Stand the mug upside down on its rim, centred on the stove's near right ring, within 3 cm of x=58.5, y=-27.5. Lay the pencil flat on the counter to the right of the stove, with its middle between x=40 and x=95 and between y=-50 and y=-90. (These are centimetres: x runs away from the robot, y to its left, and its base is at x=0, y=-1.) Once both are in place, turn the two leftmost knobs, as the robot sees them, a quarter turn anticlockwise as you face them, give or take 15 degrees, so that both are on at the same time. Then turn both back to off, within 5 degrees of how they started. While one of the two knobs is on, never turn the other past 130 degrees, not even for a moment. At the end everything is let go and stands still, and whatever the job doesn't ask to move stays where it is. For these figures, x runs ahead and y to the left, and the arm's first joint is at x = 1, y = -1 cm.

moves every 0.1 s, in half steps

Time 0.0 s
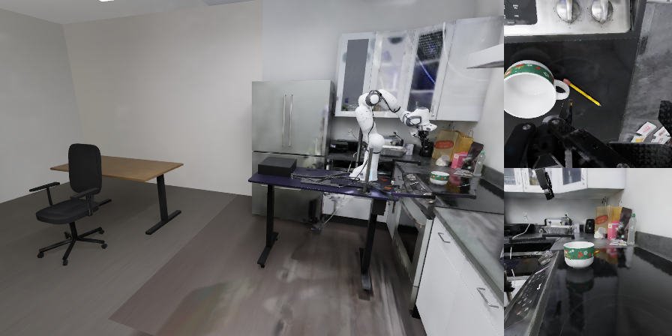C516 R862608769530595511530479593088e731509768

R511506494498510505500
R521510488497518510500
R536516481493532517500
R550518474489544523500
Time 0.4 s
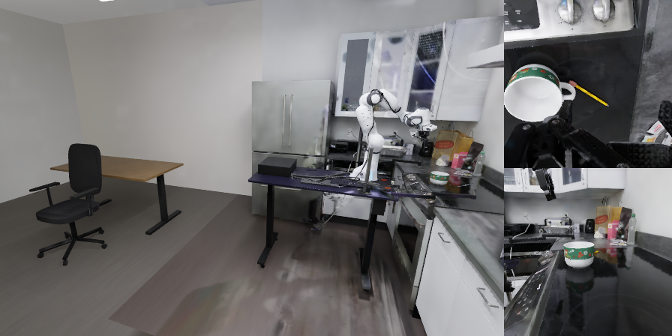C516 R864610768527596507540482590088e734508769

R560520471484556529500
R568522470483564529500
R570524470480570528500
R570524470477574527500
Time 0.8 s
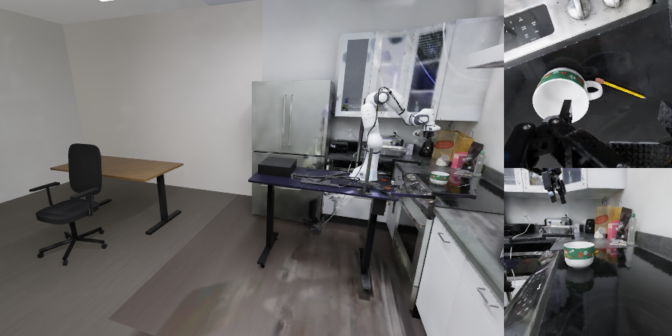C516 R870613764514599490567498574088e749507771

R568524470474576524488
R567524473474576522488
R566526475470576517484
R566528475467576514493
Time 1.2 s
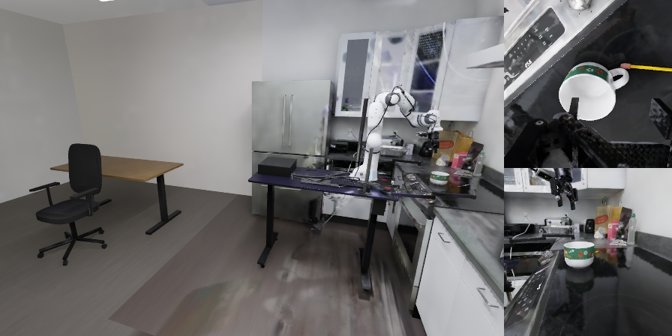C516 R877617759497596472589515543071e768508766

R562534479463576509486
R559538480460574507492
R556542485457572504486
R553546488454570501492
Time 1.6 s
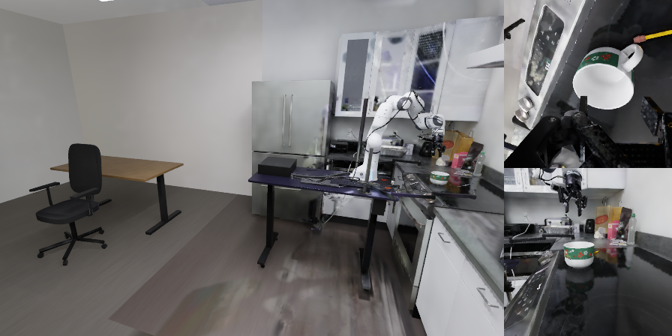C516 R881622756483590459597522509058e785514761

R550552487448568497492
R547556488446566495500
R543560489445560494500
R539560491446556491500
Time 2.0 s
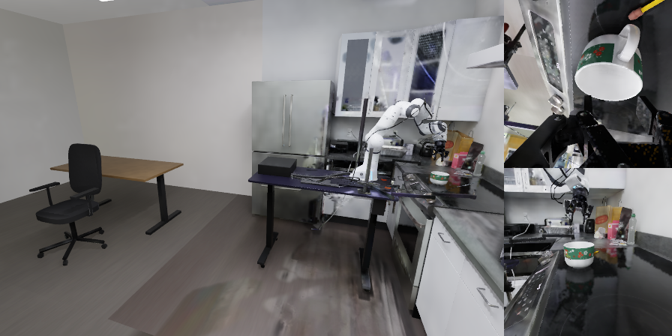C516 R886631754468575443593516468050e805527762

R535556492451548492500
R531552491454540490500
R530542494466530493500
R528534495475520494500
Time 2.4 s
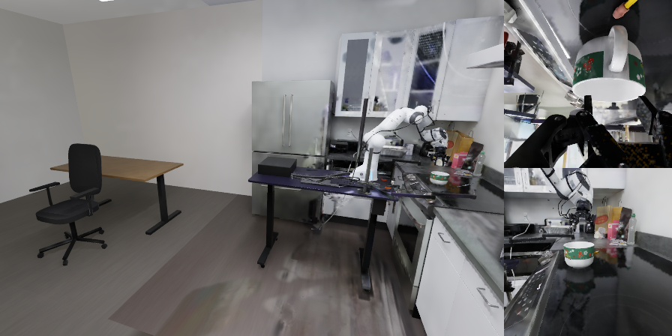C516 R888640753460565436587505450050e816539766

R522516497486512496500
R518502496491508499500
R513492495496504499500
R511488496
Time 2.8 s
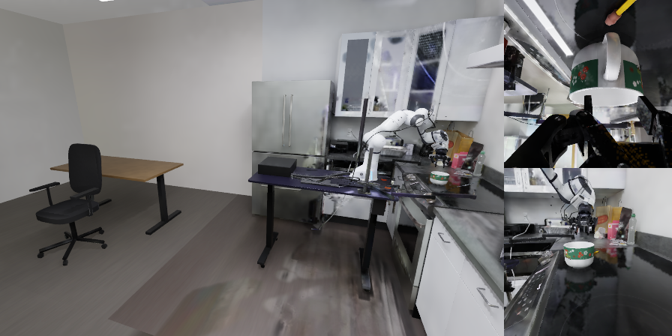C516 R890643753458563435584501446050e819544767

R508488499
R506490498
R504494501
R504498499
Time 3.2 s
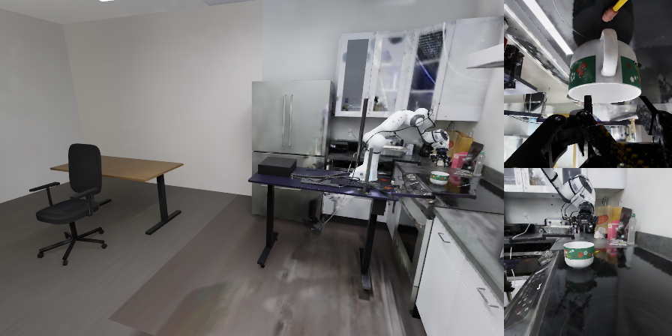C516 R890641753457562434584500446050e819544768

hold
hold
hold
hold
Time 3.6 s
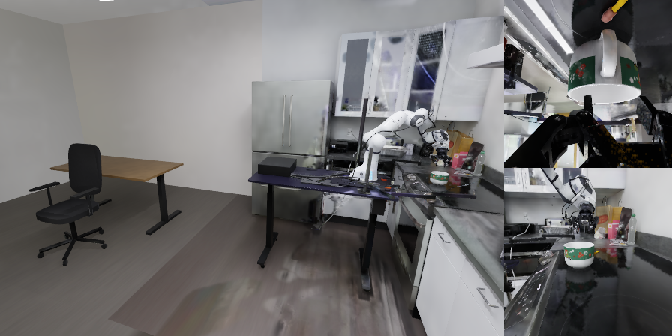C516 R891642753457562434584500445050e820545768

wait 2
R498522501
R499546503
R496568501
R497582499
R502568499
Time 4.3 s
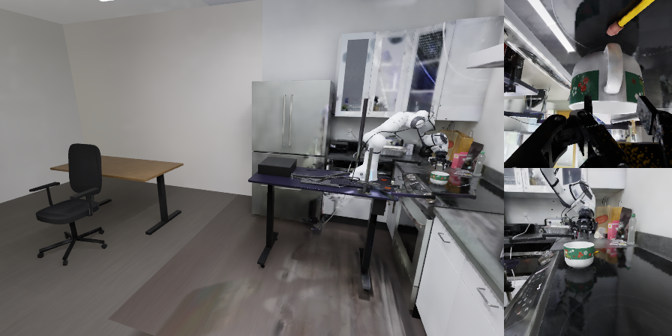C516 R889649752456560434584502446050e821548769

R500560494e506512511
R499550492500498494500e502504512
R497544492502498493500
R491540499504500494500
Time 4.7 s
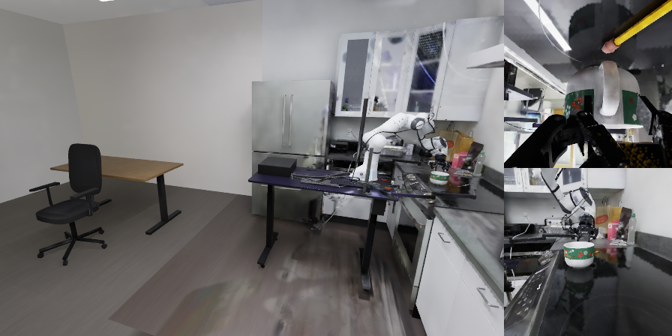C516 R890656750457559432585501447050e823551770

R487536498504502494494
R486532496504502494494
R486530496504502494500
R486528496504502494500e492488509
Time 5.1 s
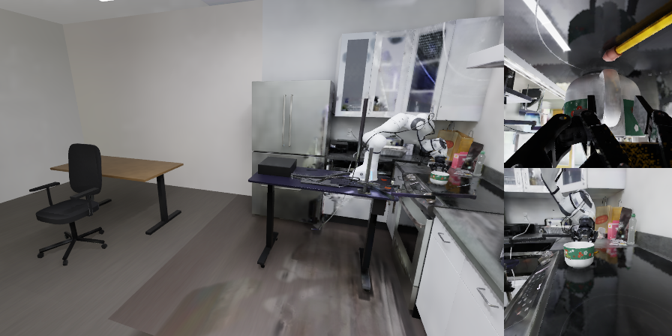C516 R889659749457559432585501448044e823552770

R485528494504502494500e493488511
R484528497505504496500
R484522501505502496500
R485518505508502497500
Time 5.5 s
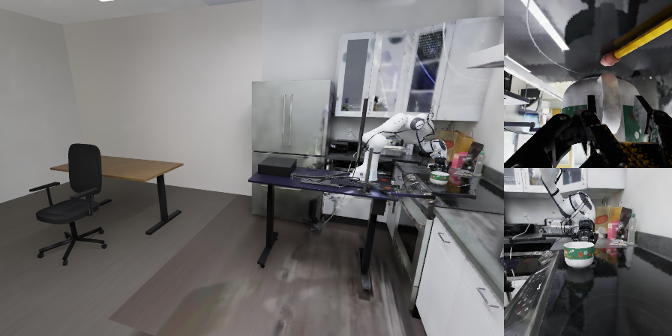C516 R889661747458559431585500448044e823552771

R487516506508502497500
R488514508508504497500
R488514508508504497500
R488514508508504497500
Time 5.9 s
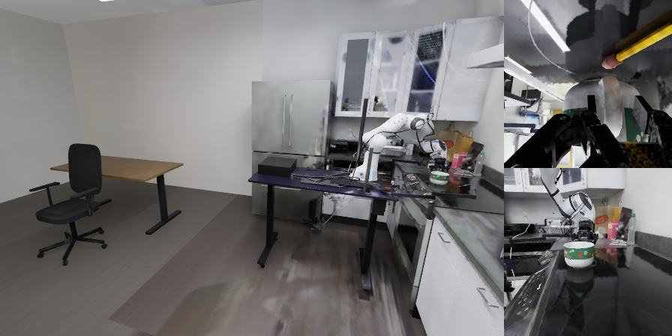C516 R888662748457560432585500447044e823552771

R489510506505502496500
R491504503
R492496503
R494492502
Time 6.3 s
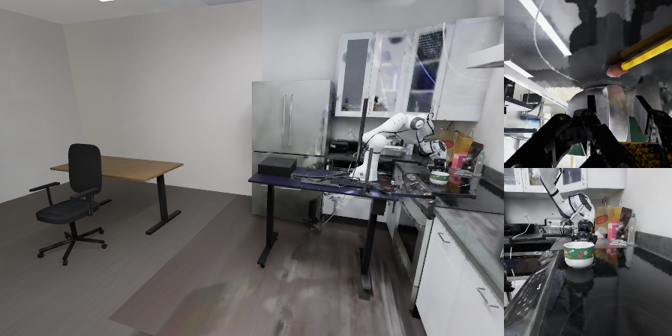C516 R887664748458561433585501447044e823552771

R496490501
R498494501
hold
hold
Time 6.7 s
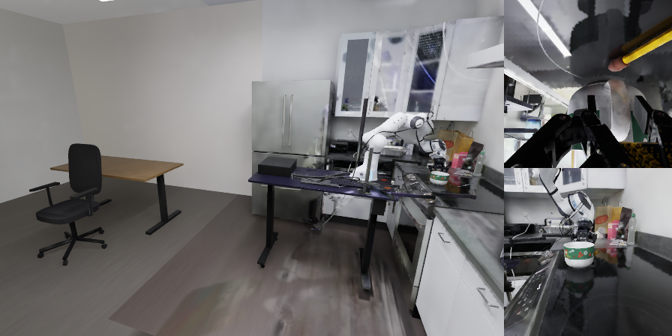C516 R887662748458562433585500447044e822550771

hold
hold
hold
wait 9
R504502499500500500460
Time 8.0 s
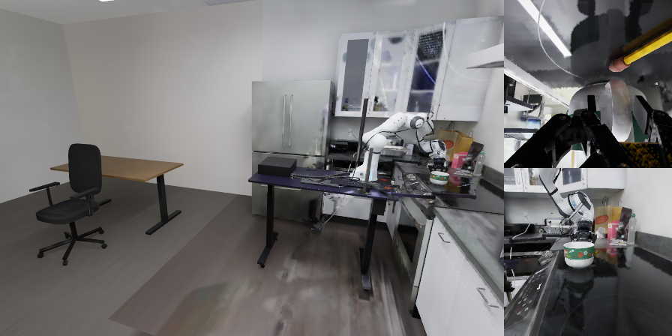C516 R887663748458561433584500447042e822550771

R504502499500500500460
R504502499500500500460
R504502499500500500470
R504502499500500500481
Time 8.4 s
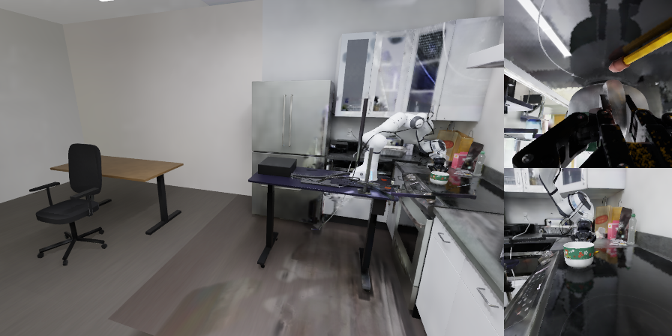C516 R887663748458562433584500447018e822550771

R504502499500500500482
R502502499500500500482
R502502499500500500482
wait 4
R500478500
R500454500
R499430496511498494490
R497406492521494488490
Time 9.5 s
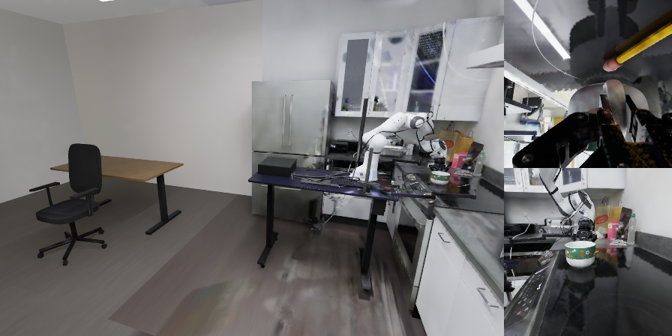C516 R889661749460564434585499447018e821548770

R490394484530480488490
R476388474533468486490
R460394465532458489490e371346464
R450402460528454490490e362354469
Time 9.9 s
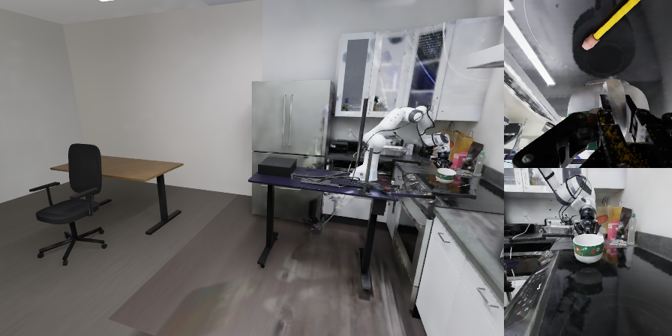C516 R894652746474577442591499459018e812535765

R443414458527450493490
R443422456525448493490
R443430452526446495490
R445434451524446496490
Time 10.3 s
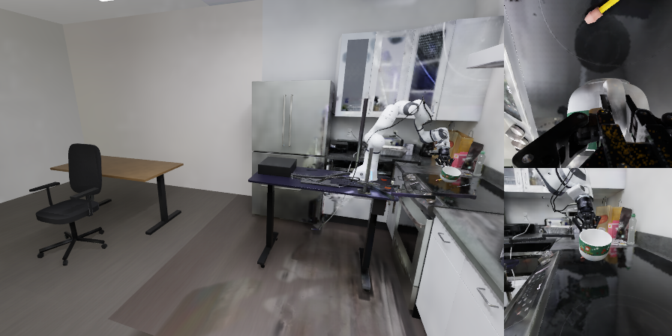C516 R893646741489586450598500479018e801523760

R445438451523446499490
R446440455523446500490
R448444459524446502490
R452446459526446502490
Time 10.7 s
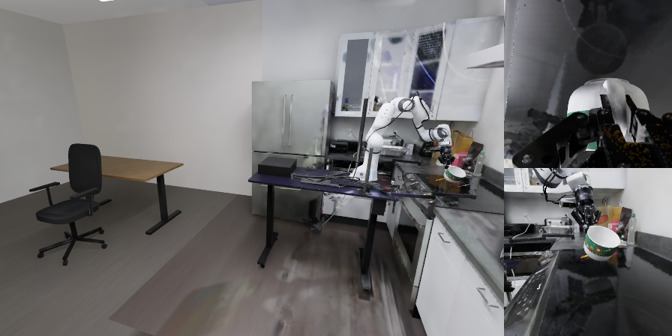C516 R891640732502593462600501508018e789516756

R454448459524446502490
R456452458523446505490
R456454458521446505490
R458458459521446505490
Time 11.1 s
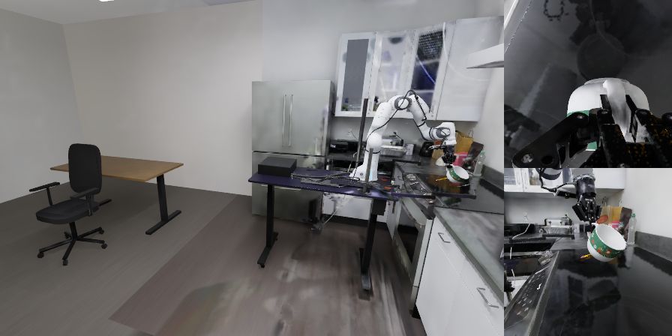C516 R888637724507597477594501533018e783513754

R461460461522446507490
R463462460520446508490
R465464459518446511490
R467464459519446512490
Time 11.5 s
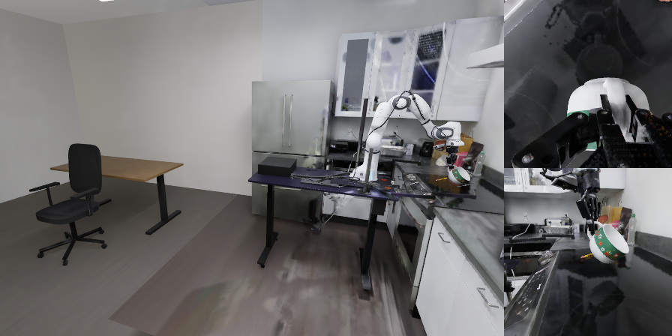C516 R885636717507599490582500557018e781513751

R469464460518446515490
R474466460519446517490
R477472459517446519490
R479476458518446521490
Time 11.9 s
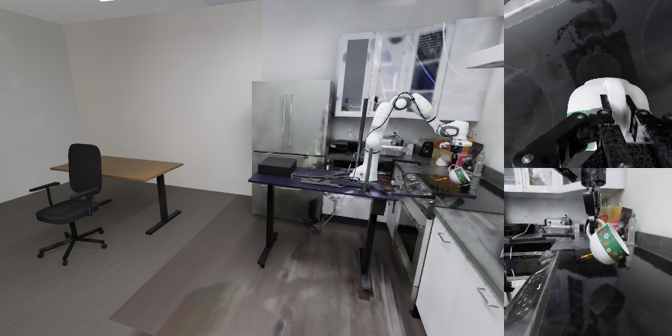C516 R882633710501600498567501574018e781513749

R483480457516446522490
R485482457516446522490
R484482455514446523490
R484482453513446525490
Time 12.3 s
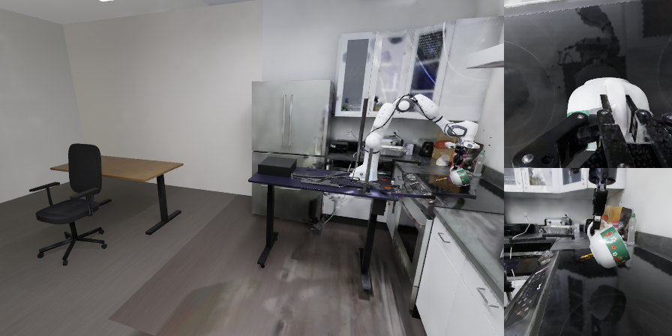C516 R879633702489599505541500591018e786517743

R482482449509446526490
R483480445507446527490
R482480441505446528490
R482478441503446528490
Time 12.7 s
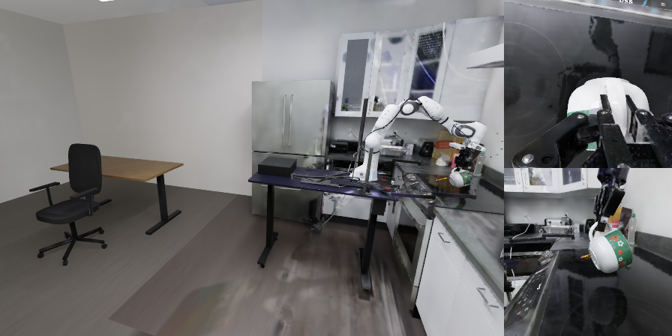C516 R877634694475597504516499599018e792522738

R481476439502446529490
R481474439499448528490
R481474439497448528490
R480472441495448529490
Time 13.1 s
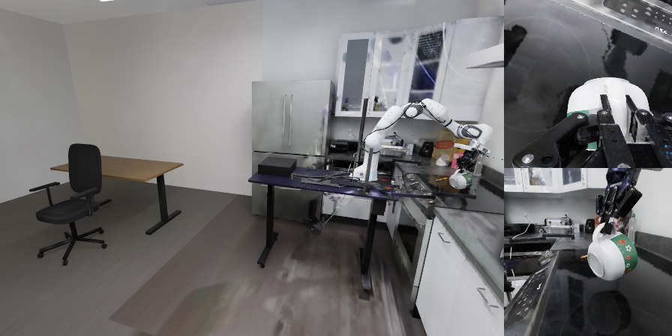C516 R875634685464593496490500599018e798528734

R480470443493446530490
R483470445491446530490
R483468445491446529490
R482468443489448529490
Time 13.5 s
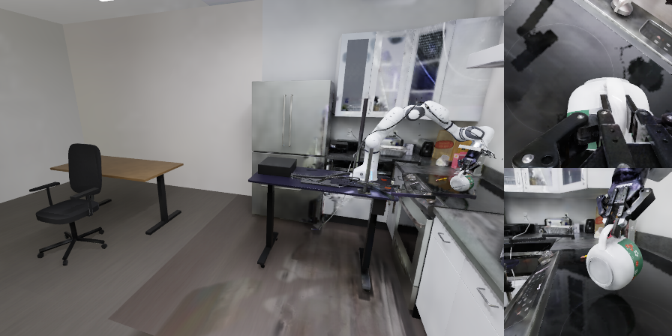C516 R873634676455588482463500593018e801531733

R480466441486448528490
R480464441484448529490
R480462441482448527490
R479464444481448525490
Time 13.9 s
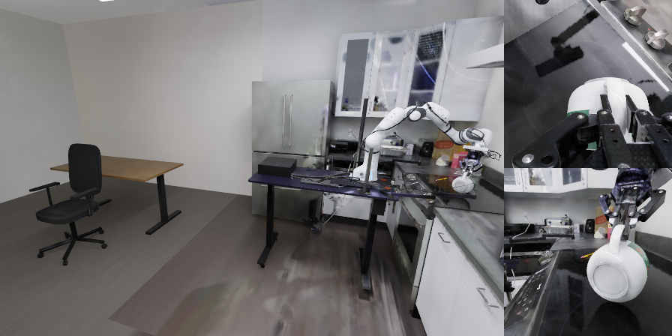C516 R872634668452581467443500582018e803533733

R479466444479446524490
R479468444477446520490
R475466447477446519490
R472462450477446519490
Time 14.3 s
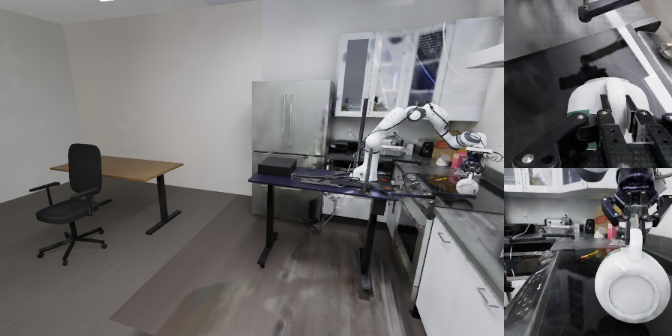C516 R872635657455571445423500563018e803532734

R471458453474446517490e458446538
R470456455474444515490e454444539
R471456459471444514490
R469460464471446514490
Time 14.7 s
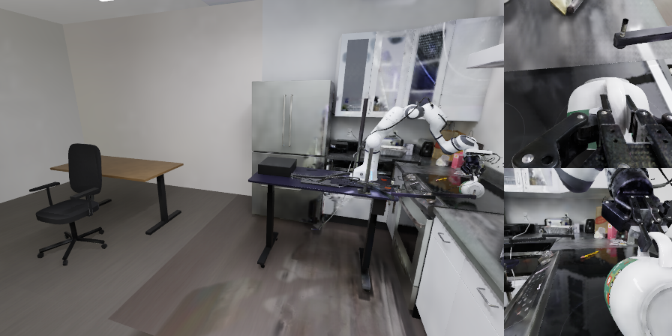C516 R871635648467559426408500540018e801530736

R470462468470448510490
R471466472470450506490
R475470477470450504490
R476472481469450502490
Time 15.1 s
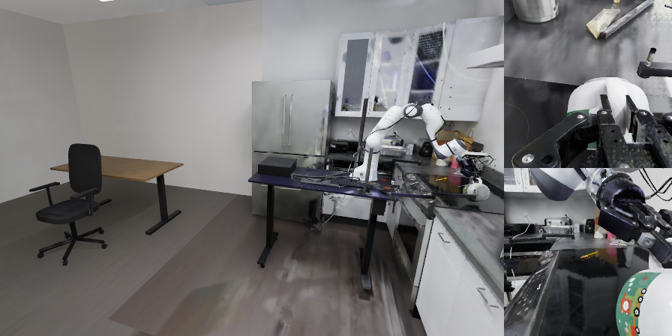C516 R870636640485546412401498516018e799528736

R480474486464456500490
R482478491461462498490
R487486511467476497490
R491496524471486495490
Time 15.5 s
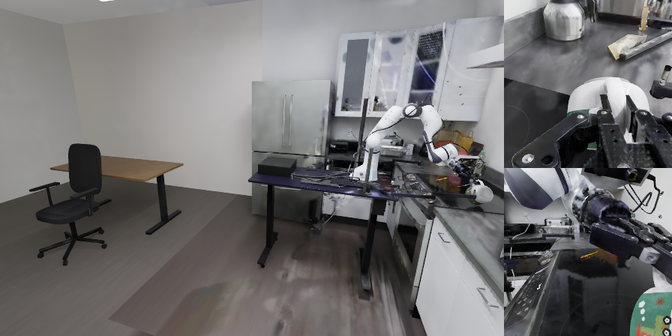C516 R868639637501532405400498499018e799528736

R495500546480494496490
R498502562484496495490
R497510577490496497490
R491518585494496496490
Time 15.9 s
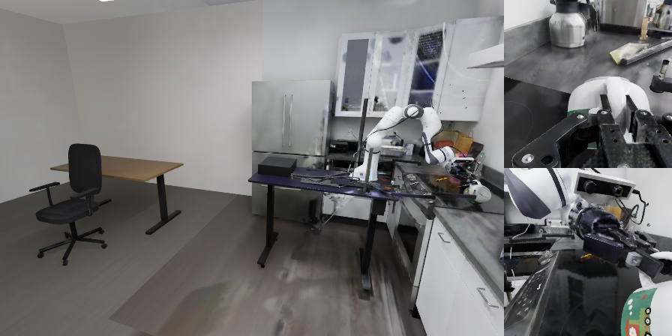C516 R869640644503524403400498497018e802530739

R486530589501498496490
R482540589507500496490
R479552586514502497490
R476558584516502499490
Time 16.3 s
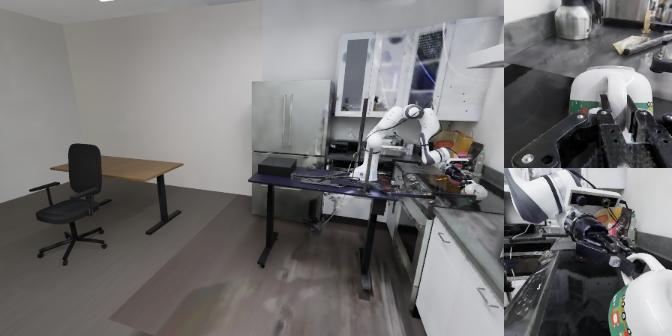C516 R870645653504525403400499495018e804530742

R476562578518502498490
R477566574518502498490
R477550557516502497490
R479548550514502497490
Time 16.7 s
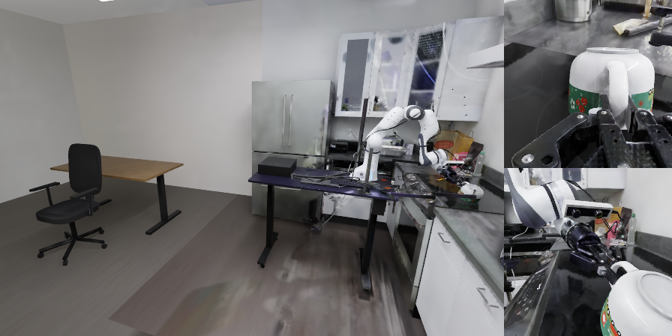C516 R869653662504531405400498495018e806532743

R480546545512502498490
R481546543511502496490
R482540540509502497490
R483536536509502497490
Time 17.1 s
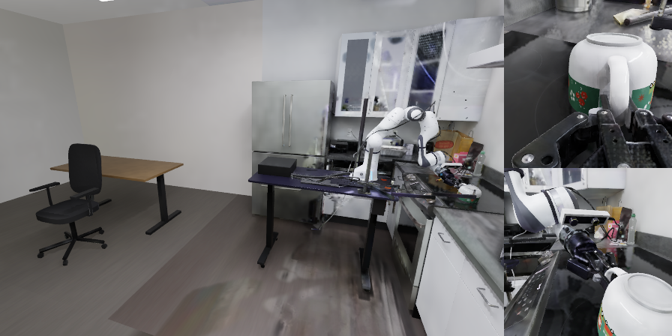C516 R868659666504533406400498495018e808534743

R486528532508504497490
R486524528508504497490
R488522527505504496490
R489522525505502496490
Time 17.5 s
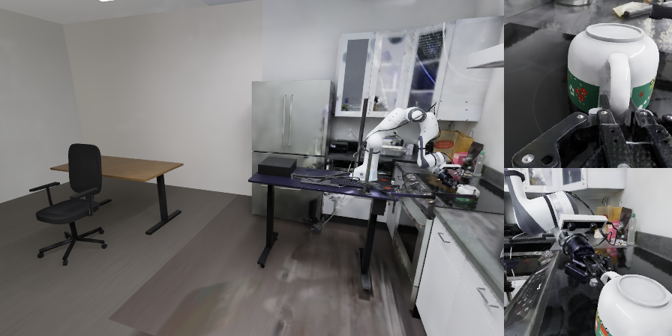C516 R868662668504534406400498495018e809535743

R489522525505502496490
R491516522
R492510520
R493504517
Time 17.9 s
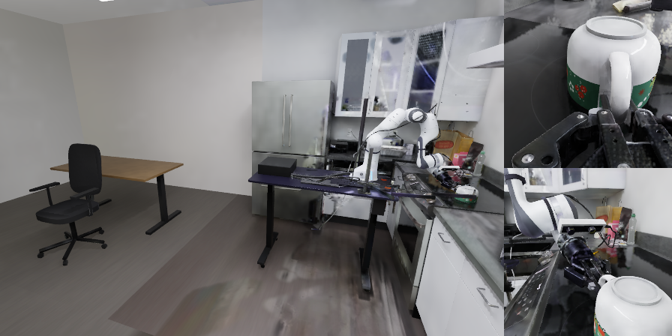C516 R867665669504535406400499495018e810536743

R494500515
R494496513
R493496511
R494494506
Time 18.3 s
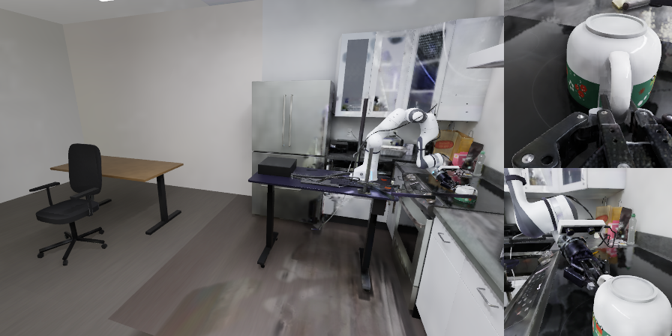C516 R867666670504536407400500496018e811536743

R493494504
R492492503
R492492503
R494492502
R497492499
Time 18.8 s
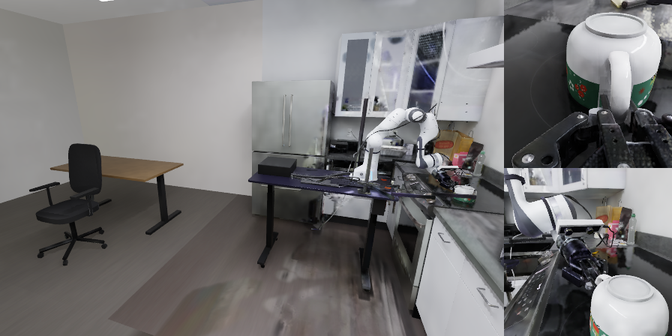C516 R866666671504536407400500496018e810536743

R499492498
R501494497
R502494495
R502494495
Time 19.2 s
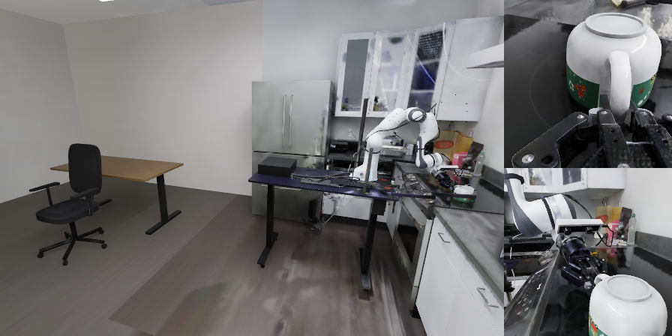C516 R866666671504537407400500496018e810535743

R502492495498500501528
R502490495498500501528
R503478509498500501528
R500470525499500503525
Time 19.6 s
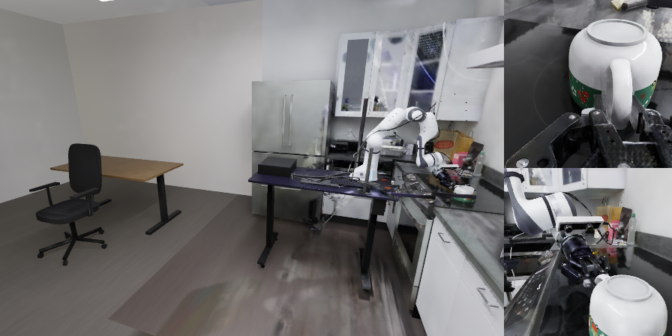C516 R867663671504536407400502497035e809534744

R501462552499500504514
R503456577499498504505
R514450603508502497500
R519448618516506490500
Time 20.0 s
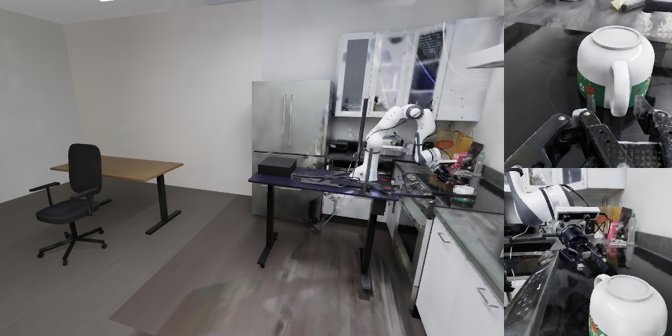C516 R869658680504538408400504497045e806530748

R530452625531512479500
R539460624543518470500
R545474618554522467500
R548484608558526465500
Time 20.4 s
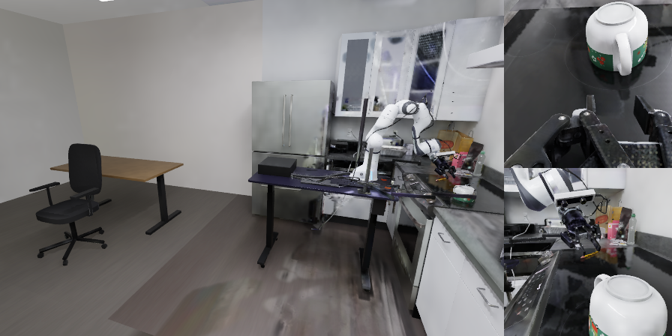C516 R876649702503557418403521511045e797521753

R549492599558530465495
R553500594559534467495
R557504591559538469500
R560508589559540473500
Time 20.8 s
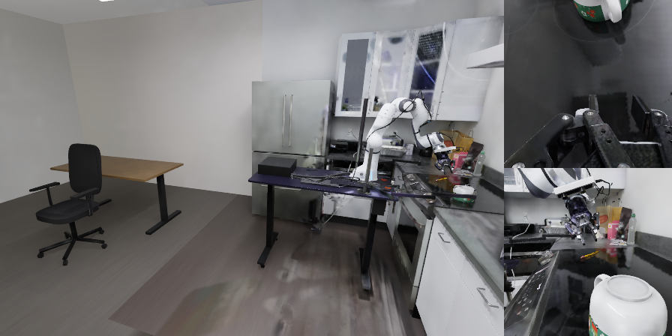C516 R882646718502579438413532537040e791517754

R563508590559542475500
R564508592559542480500
R565510596557544482500
R566512600559544486500
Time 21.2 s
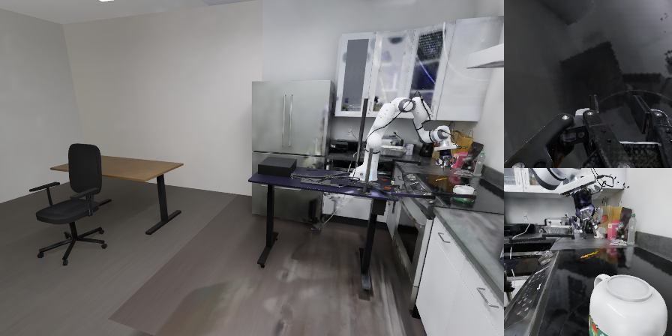C516 R890643732502593464429527566040e790517753

R573526608558546491500
R580540614559548494500
R578564611552542497500
R576584603545536501500
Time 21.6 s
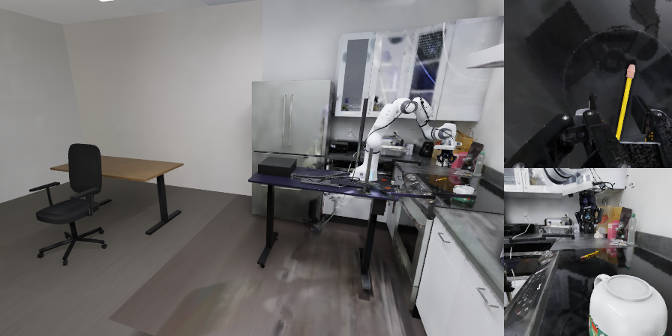C516 R899644749502599489448510585040e794520751

R565598583530524502500
R557602567518514504500
R544594548512508504500
R536582536508504504500
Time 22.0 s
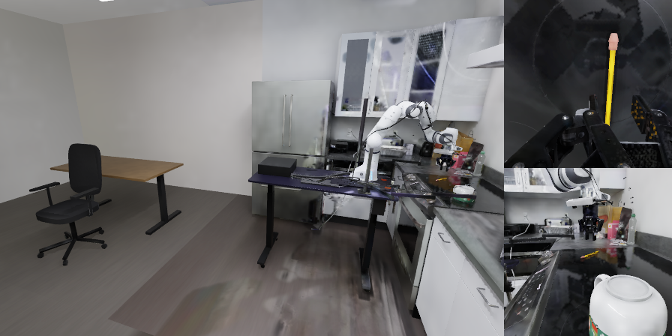C516 R904652757501600498454502589040e801526749

R527562523503502503500e549544500
R521546512e537534502
R516534505
R514530504
